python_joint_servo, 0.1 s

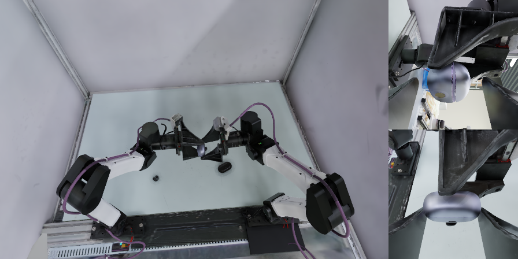R joints 24 68 41 8 -66 -17, 212 -46 229, -2 99 -13, 100 2 -1, 64. L joints -35 90 41 45 53 -87, 217 -35 234, 4 -100 -4, 0 -4 100, 81. Camera -186 2 956, 56 -3 -83, -7 -100 -2
right.servo_j([0.426, 1.186, 0.712, 0.137, -1.150, -0.295])
right.gripper.move(0.064)
left.servo_j([-0.604, 1.572, 0.718, 0.777, 0.929, -1.516])
left.gripper.move(0.081)

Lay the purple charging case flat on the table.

right.gripper.move(0.023)
left.gripper.move(0.080)
